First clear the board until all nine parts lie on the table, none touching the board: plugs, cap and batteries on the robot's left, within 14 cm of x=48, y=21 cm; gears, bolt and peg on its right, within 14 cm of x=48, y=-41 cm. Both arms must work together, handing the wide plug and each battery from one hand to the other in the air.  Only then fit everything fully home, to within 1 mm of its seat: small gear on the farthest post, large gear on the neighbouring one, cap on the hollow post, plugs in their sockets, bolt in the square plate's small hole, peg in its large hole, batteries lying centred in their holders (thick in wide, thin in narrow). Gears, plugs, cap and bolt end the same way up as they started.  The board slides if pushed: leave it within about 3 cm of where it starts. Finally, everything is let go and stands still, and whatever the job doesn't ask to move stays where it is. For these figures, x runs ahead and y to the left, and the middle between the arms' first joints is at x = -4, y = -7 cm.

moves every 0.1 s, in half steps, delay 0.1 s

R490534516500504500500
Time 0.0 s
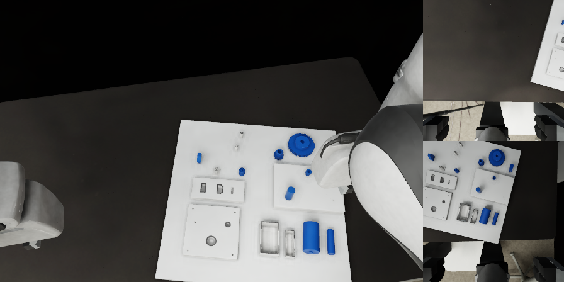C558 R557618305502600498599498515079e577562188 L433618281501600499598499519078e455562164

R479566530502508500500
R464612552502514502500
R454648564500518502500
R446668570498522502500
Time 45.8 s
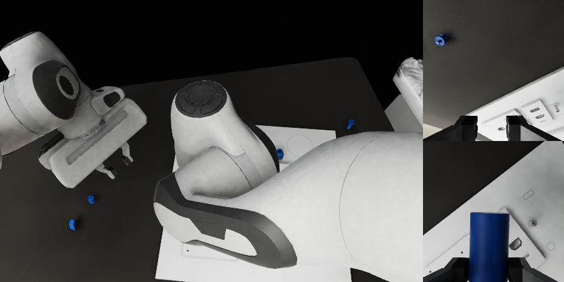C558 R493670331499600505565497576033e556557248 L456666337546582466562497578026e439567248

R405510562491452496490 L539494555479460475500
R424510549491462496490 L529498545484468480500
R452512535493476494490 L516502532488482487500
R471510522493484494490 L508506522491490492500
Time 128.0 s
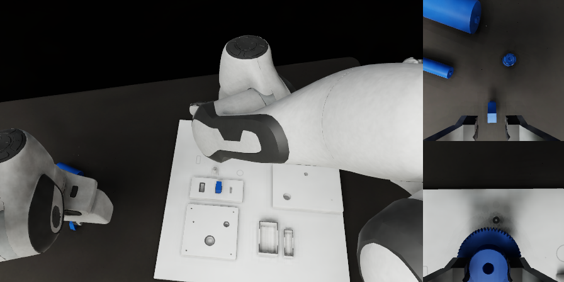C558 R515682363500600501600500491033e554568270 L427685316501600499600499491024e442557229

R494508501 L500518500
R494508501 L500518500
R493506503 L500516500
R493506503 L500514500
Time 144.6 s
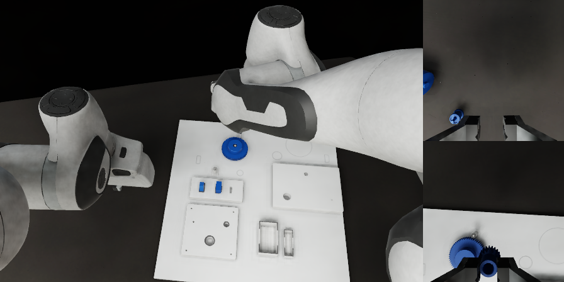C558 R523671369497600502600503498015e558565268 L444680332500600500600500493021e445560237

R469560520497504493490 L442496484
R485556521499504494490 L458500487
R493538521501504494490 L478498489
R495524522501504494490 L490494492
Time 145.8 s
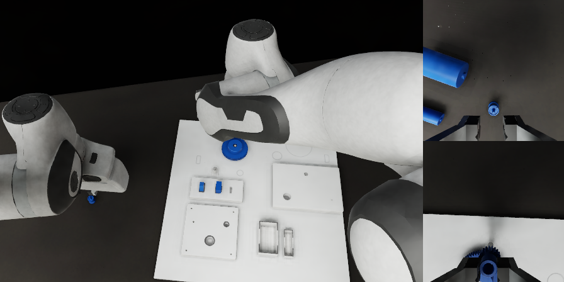C558 R517681371500600501600500496015e554571275 L433681331500600501600500492021e442560236

L503496497
L503498497
R501498496
R501498496
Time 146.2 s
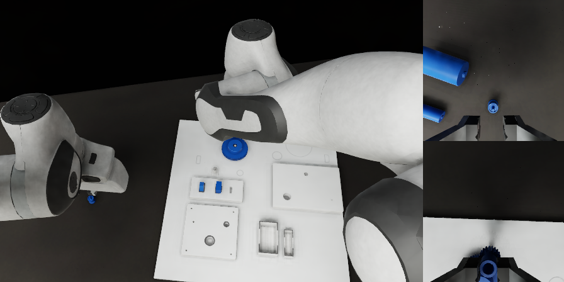C558 R518681372501600501600499495015e554571275 L434680330500600501600500491021e442559235

R501498496
R501498496
R501498496
R501498496
R501498496
R501498496
R501498496
R501498496
R501498496
R501498496
R501498496
R501500496500492500490 L500508500498500500510
R501502496500486500490 L500516500498500500510
R501504496500488500490 L500524502498500500506
R500506498500490502490 L502532502
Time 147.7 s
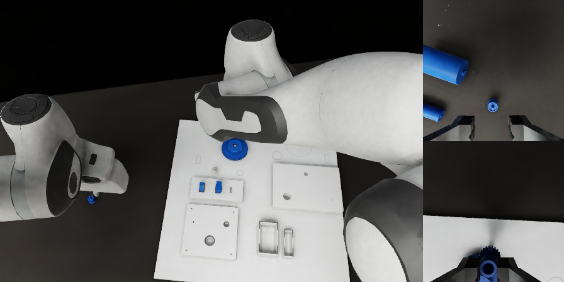C558 R518681372501600501600499498015e554571275 L434681330500600501600500492030e442560235

R500506498500494502490 L501536504
R500506500500494502490 L501538506
R500506500 L500536510
R500506502 L499536512
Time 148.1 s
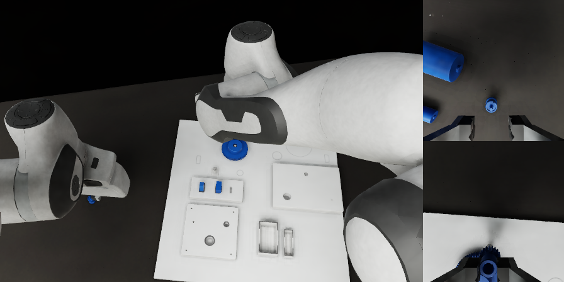C558 R518682371501600500600499499015e554571275 L434684329501600498600499492030e442560237

R500506502 L497534512
R499506504 L497532512
R497508503 L497528512
R497510505 L497526512
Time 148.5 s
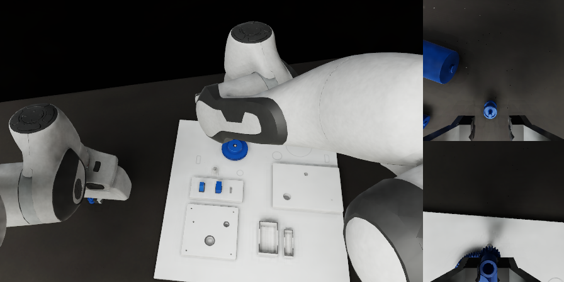C558 R518682371501600500600499500015e554571275 L434687329501600498600499492030e441562239

R499510504 L497524512
R499512504 L496522511
R499512504 L496518511
R499510504 L496514511
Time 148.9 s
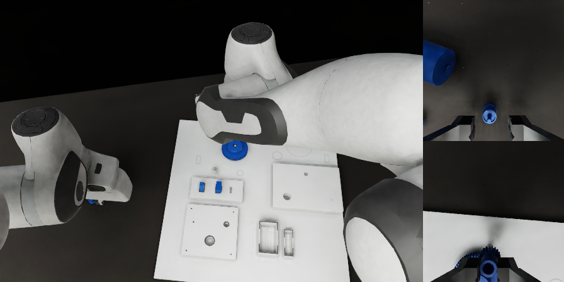C558 R518682371501600501600499500015e554571275 L434689329501600498600499492030e441562241

R499510504 L496512511
R499508506 L496512511
R499508506 L496512509
R499508506 L496510507
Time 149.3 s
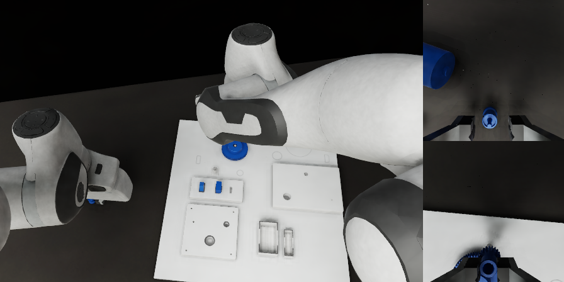C558 R518683371501600501600499501015e554571275 L434690329501600500600499492030e441563241

R499508504 L495504505
R499506504 L495500503
R500504502 L497496503
L499496504
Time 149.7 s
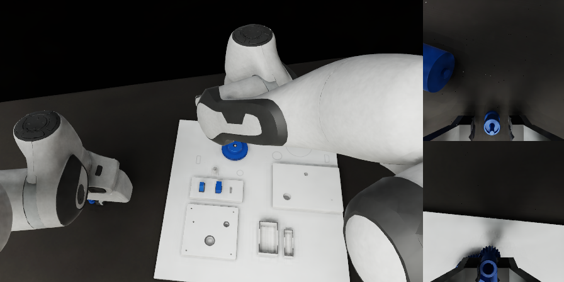C558 R518683372500600501600500502015e554572276 L434691330501600500600499491030e441563242

L502496502
L503498503
R500496500
R500494500
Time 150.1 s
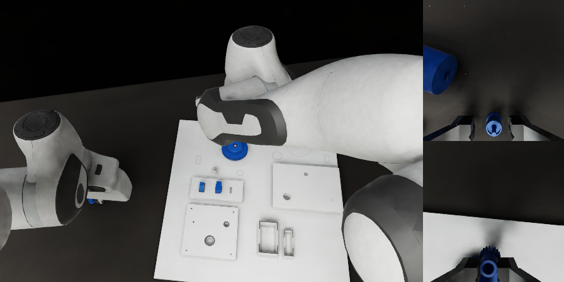C558 R518684372500600501600500502015e554572276 L433691330500600501600500491030e441563242

R500494500
R500494500
R500496500
R500496500
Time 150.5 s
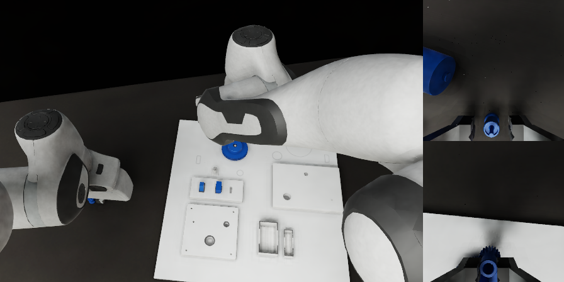C558 R518684372500600501600500502015e554572276 L434691330500600501600500492030e441563242

R500496500
hold
hold
hold
hold
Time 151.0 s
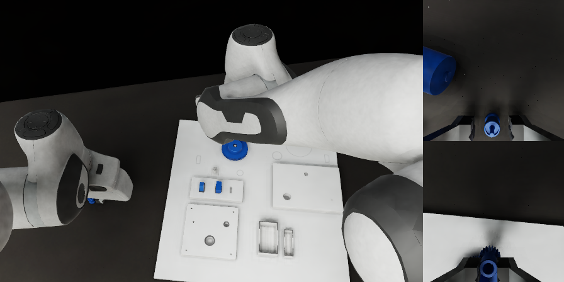C558 R518684372500600500600500501015e554572276 L434691330500600500600500492030e441563242

R500502498
R500508498
R500510498
R500514498
R500518498
R500522498
R500524498
R500524498
R500522498
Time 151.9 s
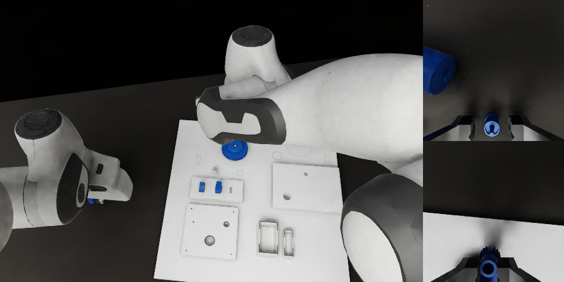C558 R518685372500600500600500501015e554573277 L434691330500600500600500492030e441563242

R500520498
R500518498
R500516500
R500514500
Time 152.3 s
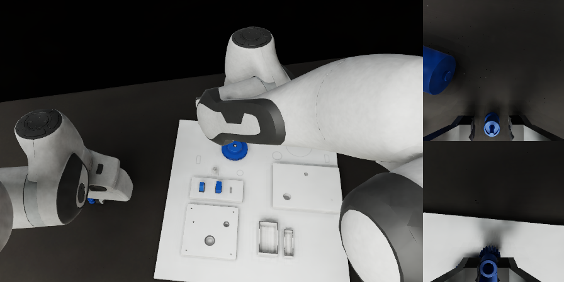C558 R518686372500600500600500501015e554573277 L434691330500600500600500492030e441563242

R500510500
hold
hold
hold
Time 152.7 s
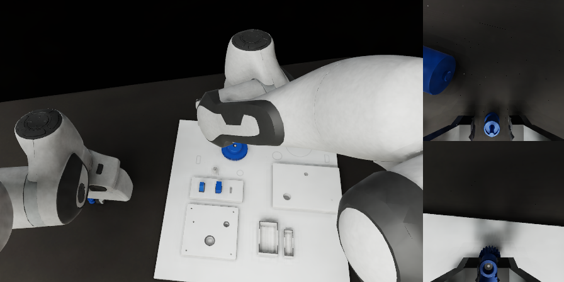C558 R518687372500600500600500501015e553573278 L434691330500600500600500492030e441563242

hold
hold
hold
R501500496500500498516 L500500500500500500470
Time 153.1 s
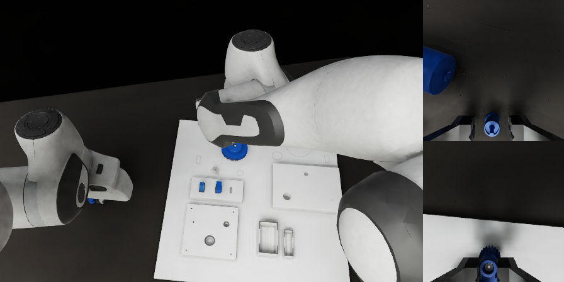C558 R518687372500600500600500501015e553573278 L434691330500600500600500492030e441563242

R501498496500500498516 L500500500500500500470
R501498496500500498515 L500500500500500500486
R499498496 L500500500500500500488
R498474498 L500478500500500500488
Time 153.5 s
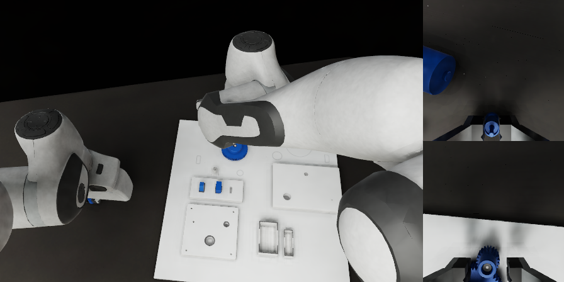C558 R518688372500600500600500501030e553573277 L434691330500600500600500492013e441563242

R498450500 L502454500500500500488
R528442504 L531428507
R558438504500502498500 L559406511
R599448505498504498500 L610416519
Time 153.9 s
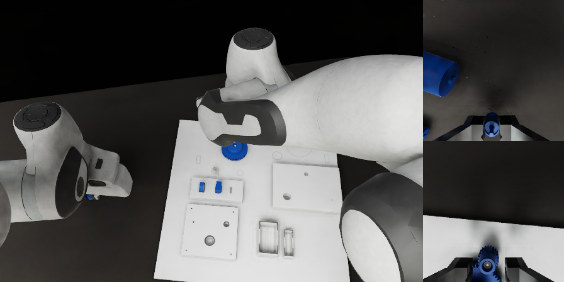C558 R519685373500600502600500501028e554572277 L435687332500600499600500491013e442562241

R629460501496506499500 L648436525
R644470498494506499500 L670464528
R646476496494506501500 L675486531
R640476495494506501500 L668498536
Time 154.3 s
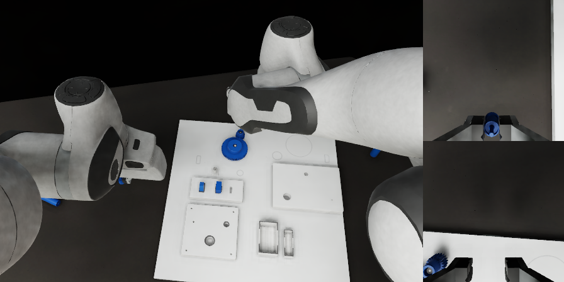C558 R537681376501600503600499499028e560570275 L456677336500600500600500491013e447561238

R634476496494506501500 L663504543
R632476495496506501500 L650508546
R629476497495506503500 L641508547
R624476496495506503500 L626510543
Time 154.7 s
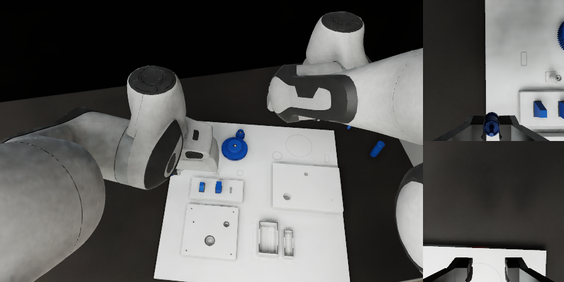C558 R560681378501600503600499495028e566569275 L481677341500600501600500491013e453564243

R617476496495504503500 L614510541
R598478499495504503500 L589518533
R582476501495504503500 L569526529
R559478502495502503500 L541532521
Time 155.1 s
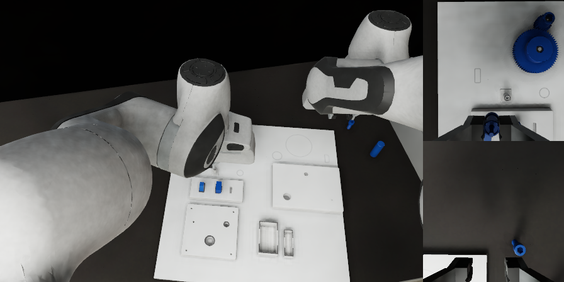C558 R579680379501600503600499493028e571569275 L498678345500600500600500491013e458568249

R542480503493502503500 L521534515
R522482503493502503500 L508524510
R508484502493500503500 L504512509
R500486502493500503500 L505502507
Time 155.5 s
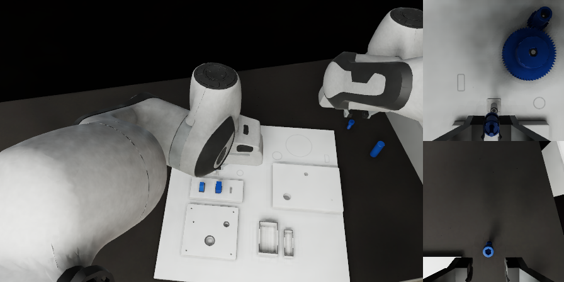C558 R586679379502600503600499492028e573569275 L501683346499600499600500491013e459571253

R496488501493500503500 L505498507
R496488501495500503500 L503496505
R496488501495500503500 L503498505
R496490501 L503498503
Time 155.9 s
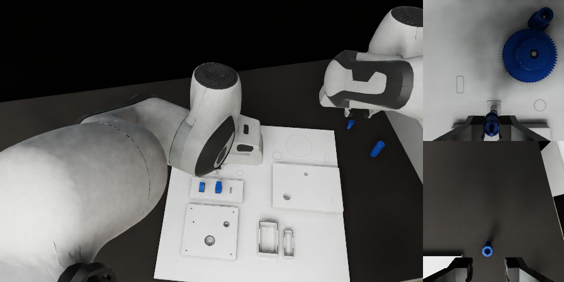C558 R586679379501600502600499492028e573569275 L501683347499600499600501491013e460572254

R498492502 L503500503
R498496500
hold
hold
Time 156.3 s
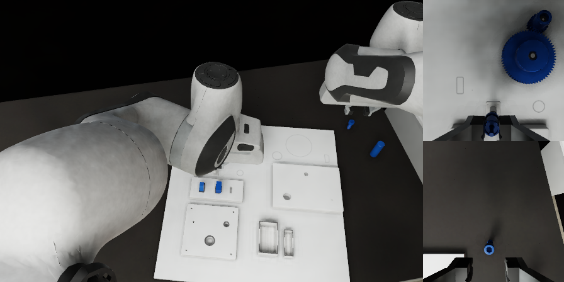C558 R586677379500600501600500492028e573569275 L502683347499600500600501492013e460572254

hold
hold
hold
hold
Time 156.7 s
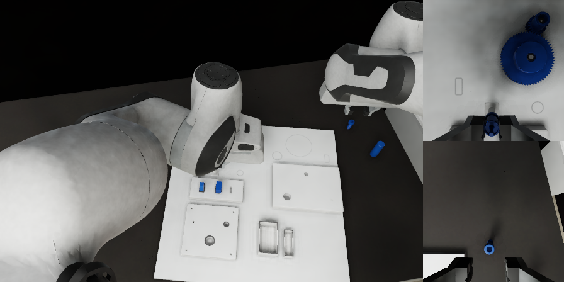C558 R586677379500600501600500492028e573569275 L502683347500600500600500492013e459572254

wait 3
R500506500 L498502498
R500510500 L498504498
R500512500 L498506498
R500514500 L498506498
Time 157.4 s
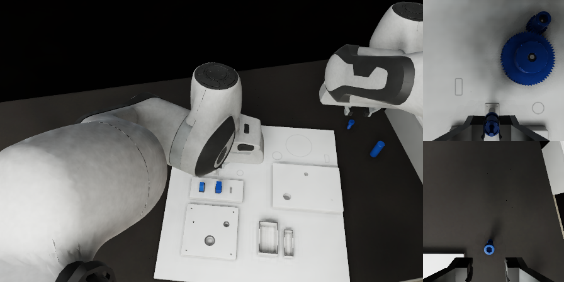C558 R586678379500600500600500492028e573570276 L502683347500600500600500492013e459572254

R500516502 L498506498
R500516502 L498504498
R499516504 L498504498
R499516506
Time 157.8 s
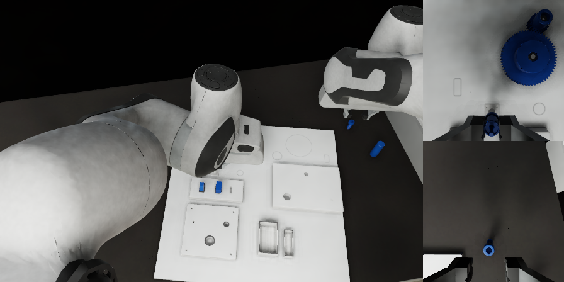C558 R586680379500600499600500492028e573570276 L502684347500600500600500492013e459572254

R499516506
R500516508
R500516508
R500516508 L498502498
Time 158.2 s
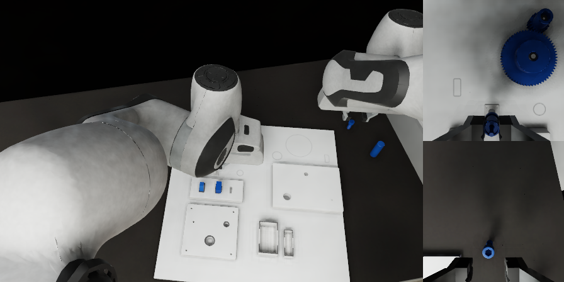C558 R586682378500600498600500492028e573571277 L502684347500600500600500492013e459572254

R498516508
R498516508 L498502498
R499514506
R499514506 L498502500
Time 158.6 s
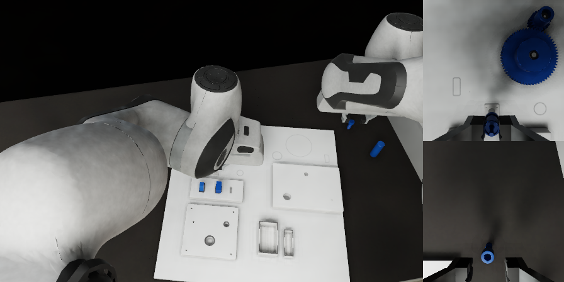C558 R586684378500600498600500492028e573572278 L502685347500600500600500491013e459572254

R499512506 L500502502
R499512506
R499512506 L501502504
R499510506 L501504506
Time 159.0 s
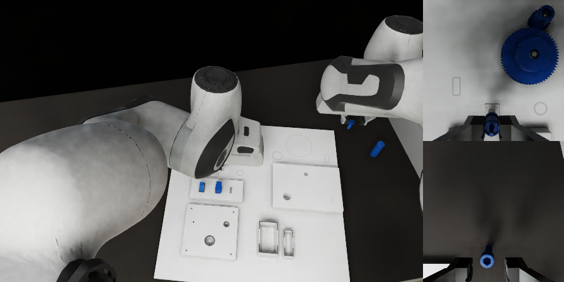C558 R586686378500600498600500492028e573572279 L502685347500600500600500491013e459572254

R499510506 L501504506
R499510506 L501504506
R499510506 L501506504
R499508506 L499508504
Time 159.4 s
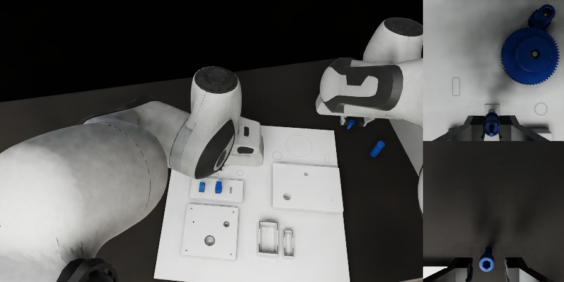C558 R586687378500600498600500492028e573573279 L502685347500600500600500491013e459573255

R499508506 L500510502
R499508506 L498510500
R499506506 L498508500
R499504506 L498504500
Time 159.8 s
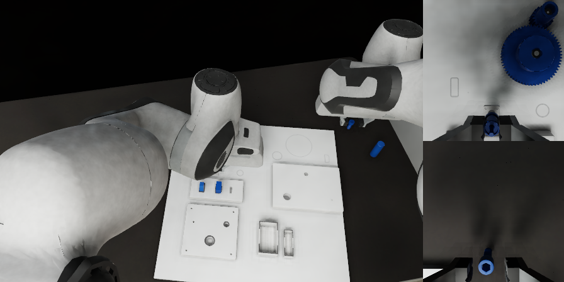C558 R586688378500600498600500492028e573573280 L502686347500600500600500491013e459573255

R499504506
R497502505
R497502503
hold
